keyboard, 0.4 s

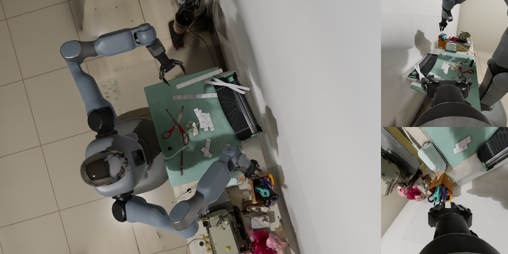R 319 1731 -196, 56 75 -36, 42 12 90, 21. L -95 1793 288, 48 58 -66, -81 0 -59, 100. Camera 1987, -2 100 2, 100 2 0

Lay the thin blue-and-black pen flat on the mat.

R> d4 f3 s4 l1
